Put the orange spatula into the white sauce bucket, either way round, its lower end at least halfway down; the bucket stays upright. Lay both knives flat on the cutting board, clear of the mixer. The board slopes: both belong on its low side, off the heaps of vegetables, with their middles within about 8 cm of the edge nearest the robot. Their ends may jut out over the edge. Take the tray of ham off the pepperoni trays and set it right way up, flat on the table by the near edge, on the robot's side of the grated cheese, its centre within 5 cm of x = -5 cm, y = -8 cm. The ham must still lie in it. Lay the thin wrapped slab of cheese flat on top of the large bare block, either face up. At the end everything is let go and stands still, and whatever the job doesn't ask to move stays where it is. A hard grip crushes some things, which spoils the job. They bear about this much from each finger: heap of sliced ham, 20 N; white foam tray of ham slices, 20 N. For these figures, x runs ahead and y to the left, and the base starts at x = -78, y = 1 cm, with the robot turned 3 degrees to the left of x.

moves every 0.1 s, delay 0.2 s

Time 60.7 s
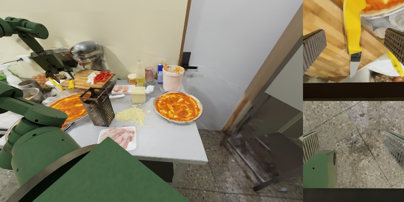C538 R635649236518595524582498443085e613635191 L353582414487591541411507455078e364501304 E535538

hold
L502500500500499500500e502499500
L508497499500496498500e506495502
L516494498499492496500e513491505
L524494498498488496500e519487510
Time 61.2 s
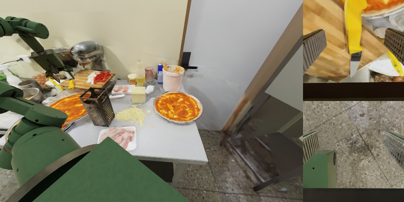C538 R635649236518595524582498443085e613635191 L354581413487591540412509453078e366499305 E535538

L532494498497486495500e525486513
L541496496496485494500e529485516
L548500495495484495500e533485518
L553504494494484495500e536487521
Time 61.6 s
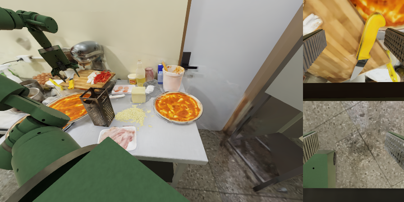C538 R635649236518595524582498443085e613635191 L369578412488593533426514434078e376494309 E535538

L557509492493484496500e537490522
L557513489492485497500e537493522
L554517486492487497500e535496520
L549518485492489498500e531498518
